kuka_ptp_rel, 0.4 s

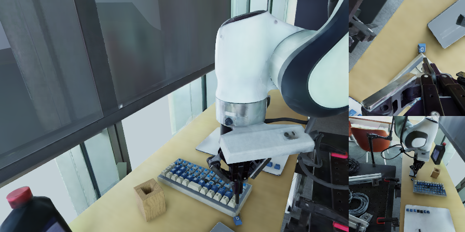R joints 21 23 1 -134 -3 157 73, 471 199 103, 0 -1 -100, 74 67 0, 8. Camera 352 557 450, 56 -72 -41, -81 -57 -9

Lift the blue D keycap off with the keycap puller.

PTP_REL {A1 0.12, A2 0.01, A3 -0.08, A4 -0.09, A5 0.10, A6 0.09, A7 -0.04}
GRIP(0.4)
